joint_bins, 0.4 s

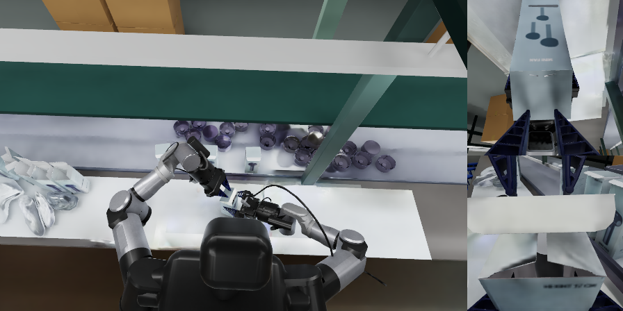R joints -40 -55 68 -98 3 -15 -39, 371 10 127, 33 91 -25, 94 -34 0, 68. L joints -66 43 -41 -86 98 86 -31, 372 13 222, -17 -50 -85, 94 -34 1, 29. Camera -16 -16 1304, 47 1 -89, 4 -100 1

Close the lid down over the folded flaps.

128 128 128 128 128 128 128 159 130 124 125 129 124 124 128 71
